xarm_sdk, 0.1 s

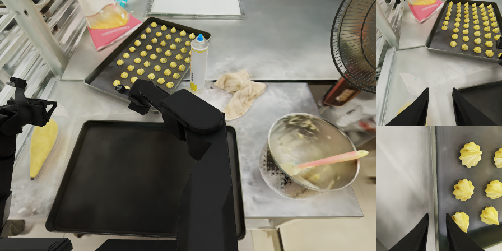R 629 0 29, 34 9 -94, 86 -43 27, 24. L 525 275 178, 83 -18 -52, -21 -98 0, 32. Camera 96 -175 713, 54 0 -84, 0 -100 1
right.set_servo_cartesian([629.2, -0.2, 29.4, 163.9, -12.7, 67.2])
right.set_gripper_position(200)
left.set_servo_cartesian([524.9, 274.7, 178.1, -179.6, -58.5, -12.5])
left.set_gripper_position(275)

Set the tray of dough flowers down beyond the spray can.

right.set_servo_cartesian([627.4, 1.9, 27.7, 164.3, -12.4, 67.6])
right.set_gripper_position(214)
left.set_servo_cartesian([524.8, 274.6, 178.1, -179.6, -58.5, -12.5])
left.set_gripper_position(285)
